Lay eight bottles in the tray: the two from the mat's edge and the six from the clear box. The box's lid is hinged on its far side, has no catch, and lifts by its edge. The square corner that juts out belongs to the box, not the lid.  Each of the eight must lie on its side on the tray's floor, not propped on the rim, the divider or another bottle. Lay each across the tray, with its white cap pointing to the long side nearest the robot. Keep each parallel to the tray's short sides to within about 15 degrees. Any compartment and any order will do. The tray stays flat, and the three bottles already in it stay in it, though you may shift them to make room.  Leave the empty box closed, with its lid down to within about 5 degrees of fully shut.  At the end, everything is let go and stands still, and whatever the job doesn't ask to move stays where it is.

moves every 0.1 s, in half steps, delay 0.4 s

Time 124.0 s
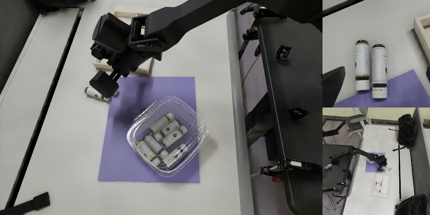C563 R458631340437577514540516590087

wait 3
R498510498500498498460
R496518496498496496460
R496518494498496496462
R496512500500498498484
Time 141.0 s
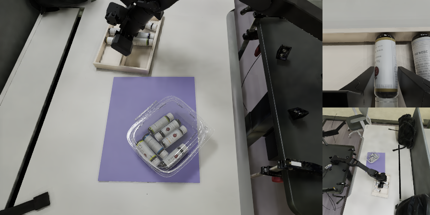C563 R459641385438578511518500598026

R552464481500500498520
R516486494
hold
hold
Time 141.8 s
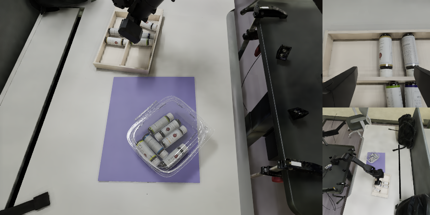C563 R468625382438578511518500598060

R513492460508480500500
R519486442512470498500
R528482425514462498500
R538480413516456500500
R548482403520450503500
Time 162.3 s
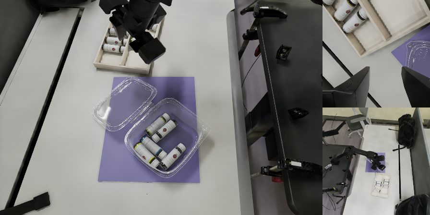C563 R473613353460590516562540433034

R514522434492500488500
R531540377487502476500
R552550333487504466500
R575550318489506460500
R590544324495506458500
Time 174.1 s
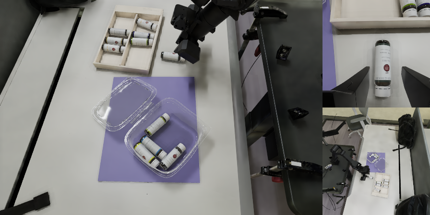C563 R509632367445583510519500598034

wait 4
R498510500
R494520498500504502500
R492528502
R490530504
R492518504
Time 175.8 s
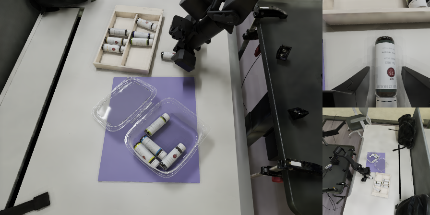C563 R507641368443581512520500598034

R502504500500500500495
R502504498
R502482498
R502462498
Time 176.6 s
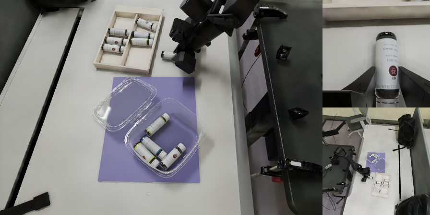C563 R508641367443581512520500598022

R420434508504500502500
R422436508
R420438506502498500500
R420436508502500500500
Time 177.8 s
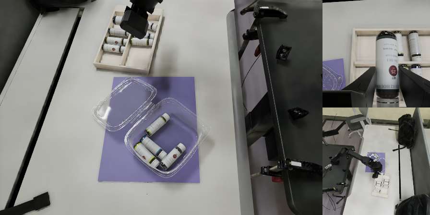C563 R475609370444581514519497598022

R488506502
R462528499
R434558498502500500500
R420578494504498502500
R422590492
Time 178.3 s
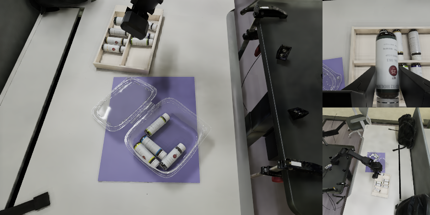C563 R475609370444582514519497598022

R438582492
R462556493
R486522498
R498504502
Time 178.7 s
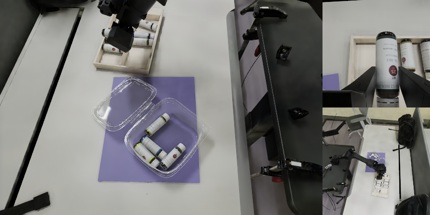C563 R462622370443581514518495598022

hold
hold
hold
hold
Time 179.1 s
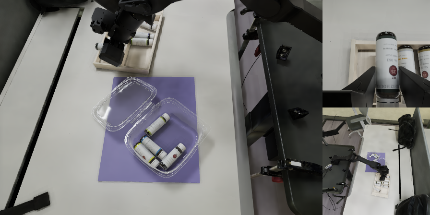C563 R456632368443581514518495598022

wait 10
R498512496
R496522490
R498530496
R500534498
R502526500
R502522502
R502528502
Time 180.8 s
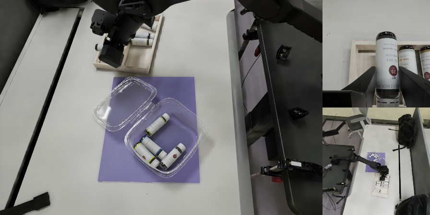C563 R455634367443581515518495598022

R500520500
R500514500
R500508502
R500508500500500500514
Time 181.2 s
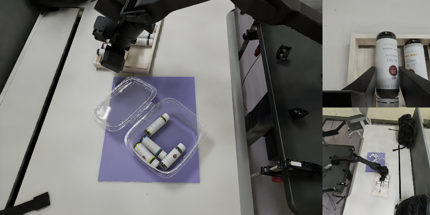C563 R455639367443581515518495598022

R502508500500500500507
R502502502
R502498500500500498494
R506462498
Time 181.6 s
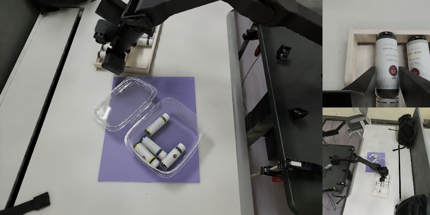C563 R455641367443581515518495598024

R512434498
R533424475502494498505
R549430447504486494505
R558436431504482490500
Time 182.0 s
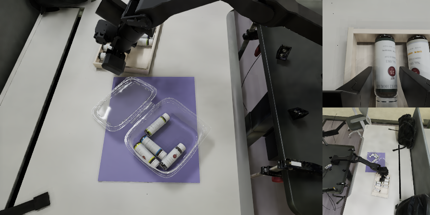C563 R456640367443581515518495598028

R558434433504482490500
R535458461502490494500
R514488490
R504506500
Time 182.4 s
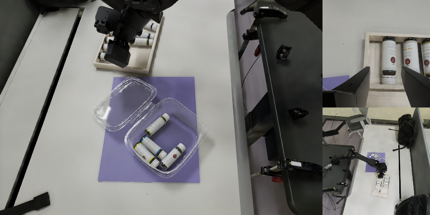C563 R462625361444582513513493599033

R502506498
R500504500
hold
hold
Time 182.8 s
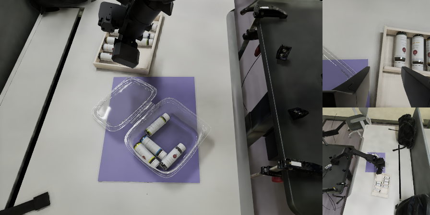C563 R468617354446583510506492599033

hold
hold
hold
R509506472502490496500
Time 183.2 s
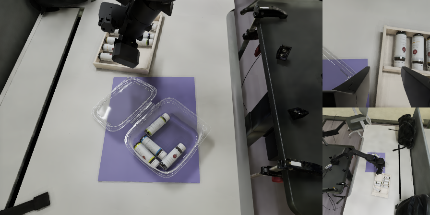C563 R468617354446583510506492599033

R530518405508466486500
R564530330517436474500
R601538287523416469500
R627538295523410469500
R626532337519420472500
R589520402512448482500
R539506463506478494500
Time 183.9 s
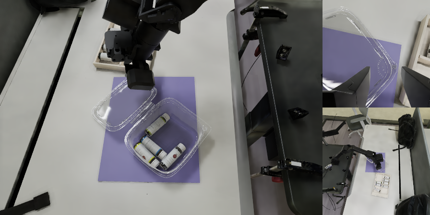C563 R477621332454589502476485596033

R508500494
hold
hold
hold
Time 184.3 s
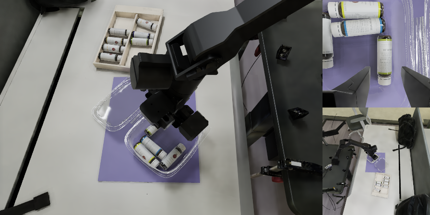C563 R498626304470595493432484572033

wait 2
R496510502
R496524502
R496528504
R498530506500500498500
R498530506
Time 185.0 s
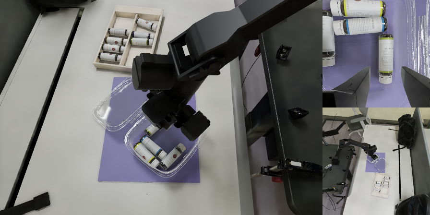C563 R498626304470595494432483572033

R498528506
R498528502502500498500
R496530504
R496528504
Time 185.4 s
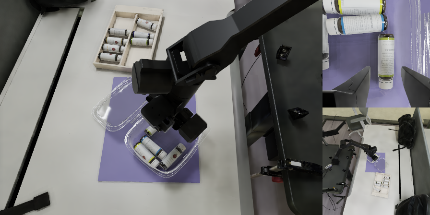C563 R497631305470595494432483572033

R498522504
R498516504
R500518502
R500518502
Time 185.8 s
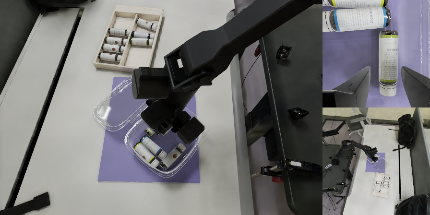C563 R497637305471595494432483572033

R500516500
R500516502
R498512504500500500485
R500510506500500498485
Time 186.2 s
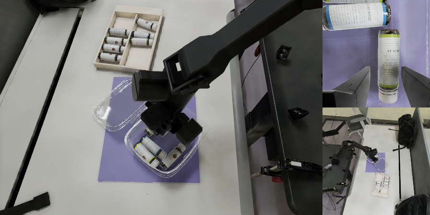C563 R496640306471595495432483572033

R500506504500500498495
R502504500
R504484500
R506464498500500498506
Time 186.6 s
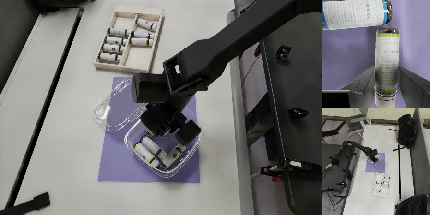C563 R496642306470595494432483572023

R502430500
R498404504
R481406530498516500500
R465418553494530498500
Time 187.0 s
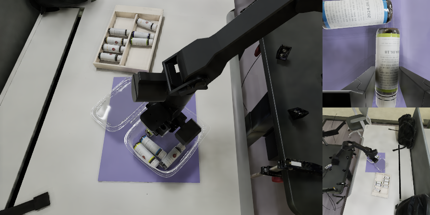C563 R496640306471596494432484572022

R473454543496522498500
R492488514498508500500
R502506496
R502504498
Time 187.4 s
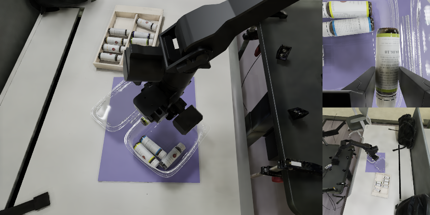C563 R493623309471596495436484575022

hold
hold
hold
hold
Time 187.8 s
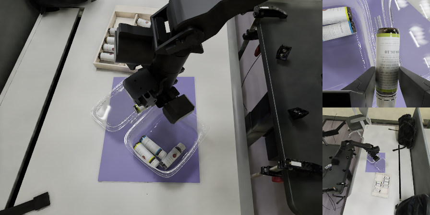C563 R491620313471596496442486580022

R492500512500506500500
R475508543496522498500
R456518589492544498500
R445526629488562498500
R448534651484572498500
R460538659484572498500
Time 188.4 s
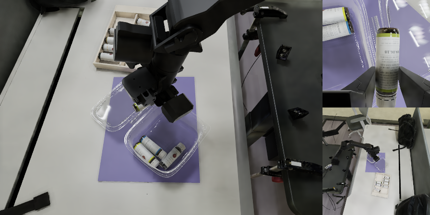C563 R490620315471596496444486582022

R476538653486566500500
R489532624490554500500
R496520578494534500500
R499510528496514500500
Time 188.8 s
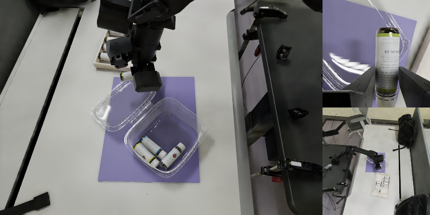C563 R480625340472596501484494599022

R500502504
hold
hold
hold
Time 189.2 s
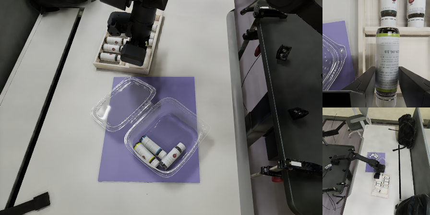C563 R478631362474596505517500599022

hold
R500512500
R500522500
R500530500
R500532500
R500522500
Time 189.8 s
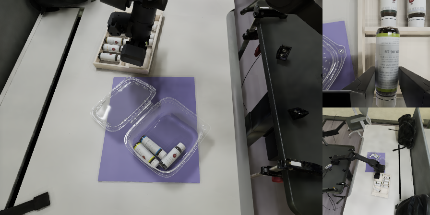C563 R478632362474596504517500599022

R500520502
R500526500
R500520500
R500512500
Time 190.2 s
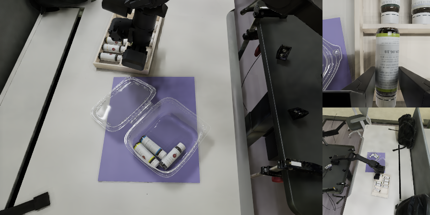C563 R478637362474596505517500599022

R498506502
R500506498500500498514
R500506498500500498506
R500500500
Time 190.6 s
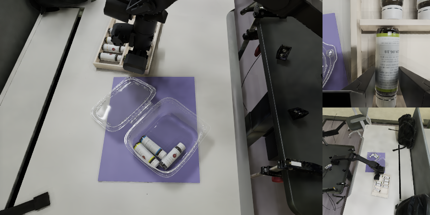C563 R478640362474596504517500599022

R500494502500500500494
R506464500
R512436496
R539424477492510510540
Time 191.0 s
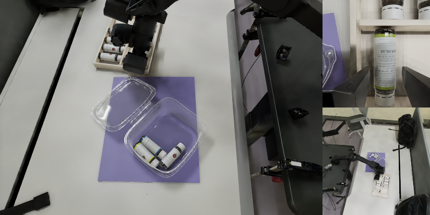C563 R478641362474596504517500599029

R565426460484520518540
R549462469486516512539
R514488490496504504517
hold
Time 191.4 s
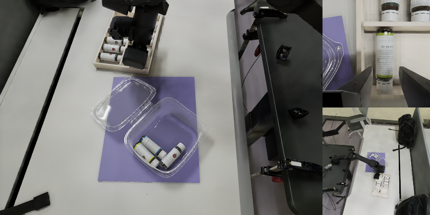C563 R480632361473596504518501598035

hold
hold
hold
hold
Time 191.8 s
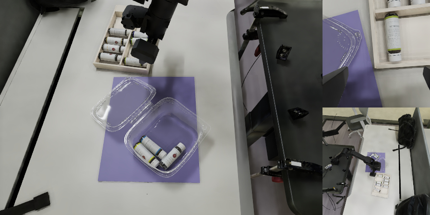C563 R486624356467594500525509596080

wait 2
R500500498498504502500
R496504490492508506500
R495506480486514514500
R495508470477520519500
R495510462471526521500
R499510456467526523500
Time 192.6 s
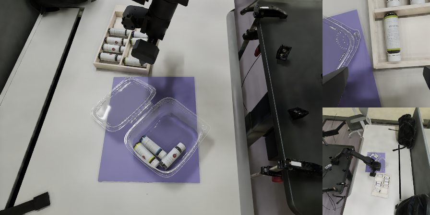C563 R486625356467594500526509596080

R507506454463526523500
R513502452461524523500
R517498452461522521500
R521496455464520517500
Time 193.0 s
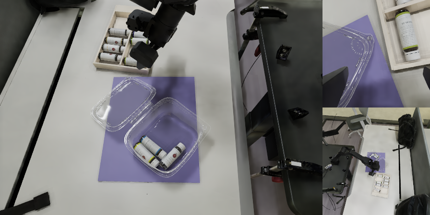C563 R486627350455589492538528588080

R521494459470514513500
R521494471476510509500
R515496480486506506500
R506498492494502502500
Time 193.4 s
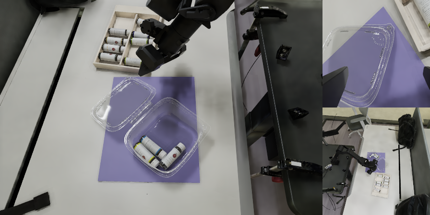C563 R489627341440578480546554570080

hold
hold
hold
hold
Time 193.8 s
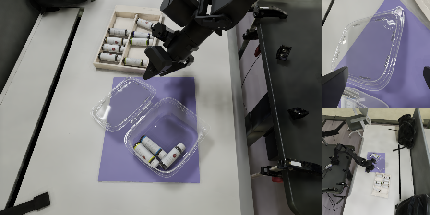C563 R492627336434571474548565559080

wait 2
R492510496
R484516494
R478520491500498500500
R478516493
R478516491500496500500
R478518489
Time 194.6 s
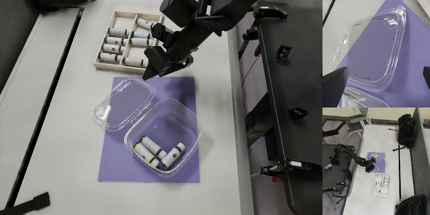C563 R491627335434571474547566559080

R480516489500496500500
R478514487
R476514487
R482512492
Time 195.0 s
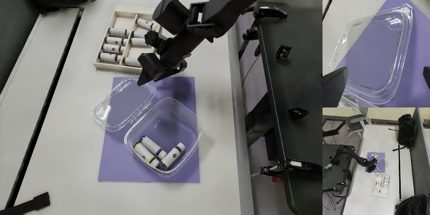C563 R487631334435571472546566560080

R484512492
R480514491
R486502494
R492490500
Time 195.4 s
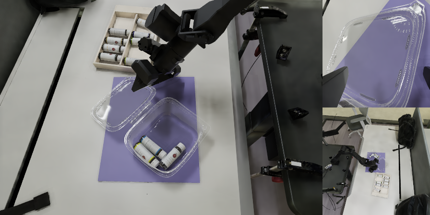C563 R483634331435571471545566560080

R494482506
R494478506
R494474506
R496476504
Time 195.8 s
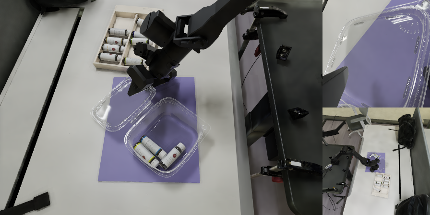C563 R480636330436571471545566560080

R498476502
R498476500
R500474500
R500472500
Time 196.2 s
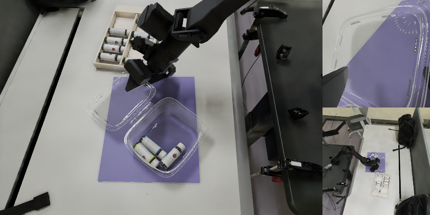C563 R479631331436571471546566560080

R502470498
R504470498
R508472492506494504500
R512476486512488506500
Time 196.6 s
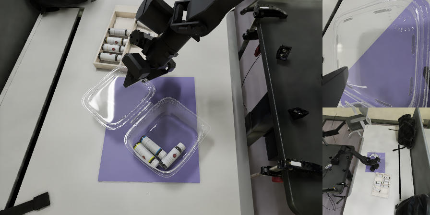C563 R479627331436571471546566560080

R516478482518482508500
R519478480522478509500
R519482480522478509500
R519486480520480507500
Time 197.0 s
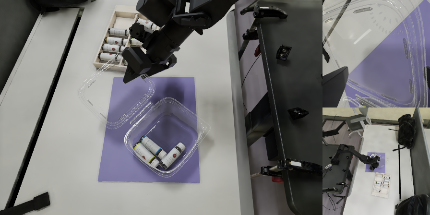C563 R480621330435570471543565563080

R514490486514486504500
R516492486514488506500
R518492484516486506500
R516496486514486504500
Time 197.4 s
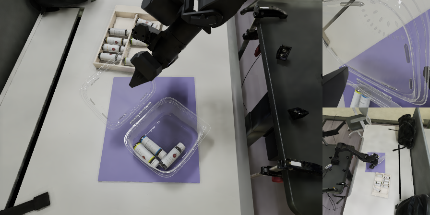C563 R484617326435570471529558576080

R514496486512486504500
R516498486512488506500
R514498490510490504500
R508498492508494502500
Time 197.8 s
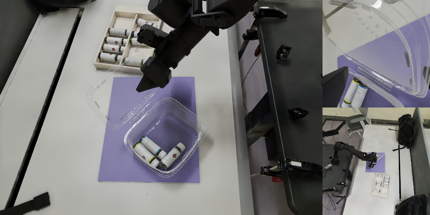C563 R487615323435571471518551584080

R510490502
R518488510
R536468519
R549454525
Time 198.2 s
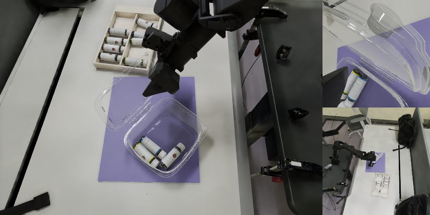C563 R490614320435570471510545589080

R556444497
R557446465
R529450461492508492460
R499458478486518486460
